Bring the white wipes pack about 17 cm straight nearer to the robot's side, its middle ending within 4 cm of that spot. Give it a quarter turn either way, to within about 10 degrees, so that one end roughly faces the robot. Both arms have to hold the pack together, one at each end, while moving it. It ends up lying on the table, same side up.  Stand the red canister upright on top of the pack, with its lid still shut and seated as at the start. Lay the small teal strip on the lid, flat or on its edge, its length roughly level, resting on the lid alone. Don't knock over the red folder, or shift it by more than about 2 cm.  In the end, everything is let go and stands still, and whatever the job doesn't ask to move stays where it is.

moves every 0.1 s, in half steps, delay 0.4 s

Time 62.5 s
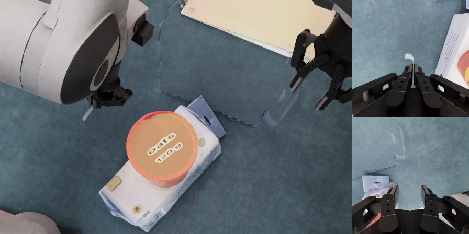C574 R549690311471588462575496434040e550566238 L463687309488598484582500443002e431567223

L562456448
L557482452
L552500456
L533498471
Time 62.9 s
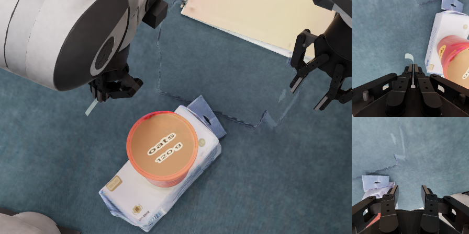C574 R549690311471588462575496434040e550566238 L469666304488598483582500443002e426573210

L534502473
L534510473
L539512468
L533508476
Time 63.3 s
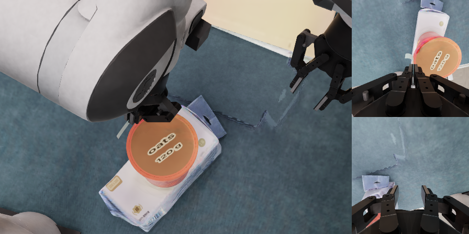C574 R549690311471588462575496434040e550566238 L480662295488598483582500443002e423574207

L519504488
L511512495
L505518496
L505520496
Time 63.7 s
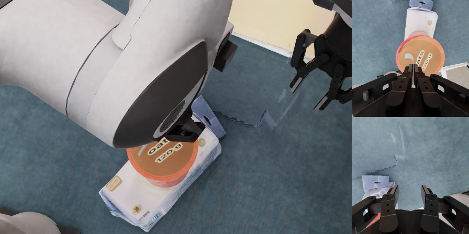C574 R549690311471588462575496434040e550566238 L488663288488598483582500443002e423574207

L505516496
L505514496e509502495
L503514497e509502495
L501516498
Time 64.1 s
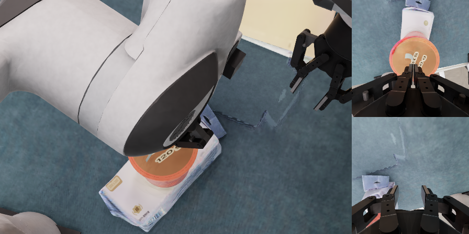C574 R549690311471588462575496434040e550566238 L490665287488598483582500443002e423574208

L500510500
L500504500
hold
hold
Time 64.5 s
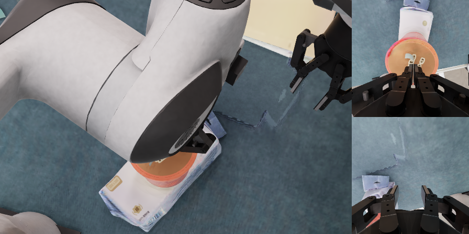C574 R549690311471588462575496434040e550566238 L491668286488598483582500443002e424574208

hold
L502500499500498500538
L502500499500498500538
L500492500500500500536
L500484500500500500527
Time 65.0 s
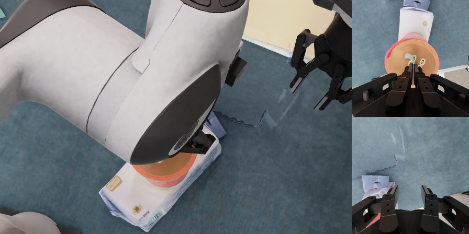C574 R549690311471588462575496434040e550566238 L491669286488598483582500443002e425574208

L498458501500500500519
L496440501500500500511
L496410499
L496398499
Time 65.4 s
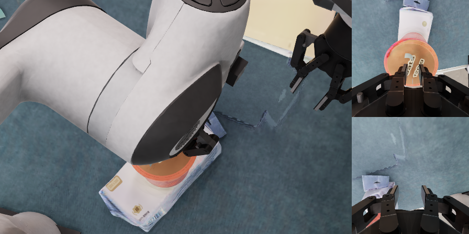C574 R549690311471588462575496434040e550566238 L491668286488598483582500443025e424574208

L496432499
L496480499
L498514499
L501506502
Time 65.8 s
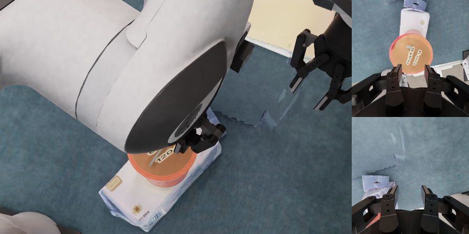C574 R549690311471588462575496434040e550566238 L491655286489598483582499443040e423575206

L502496499
hold
hold
hold
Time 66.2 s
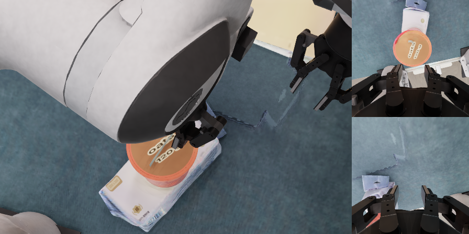C574 R549690311471588462575496434040e550566238 L491649286488598483582500443040e423576205

hold
hold
hold
hold
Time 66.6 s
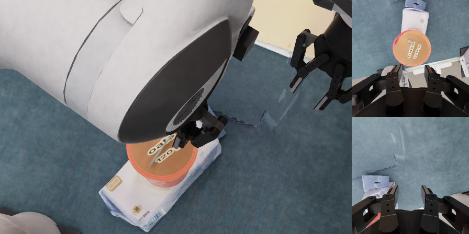C574 R549690311471588462575496434040e550566238 L491649286488598483582500443040e423576205

hold
hold
hold
hold
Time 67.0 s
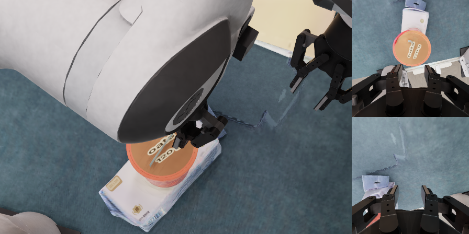C574 R549690311471588462575496434040e550566238 L491649286488598483582500443040e423576205

hold
hold
hold
hold
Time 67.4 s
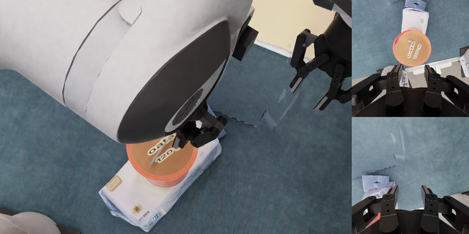C574 R549690311471588462575496434040e550566238 L491649286488598483582500443040e423576205

done
